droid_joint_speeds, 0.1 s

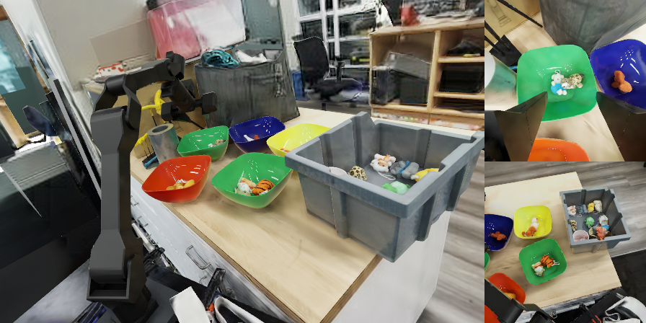R joints 22 128 124 -48 1 -2, 538 209 187, 58 21 -79, 38 -92 3, 63. Camera -116 -421 465, 71 53 -47, 49 -84 -21

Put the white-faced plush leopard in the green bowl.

done
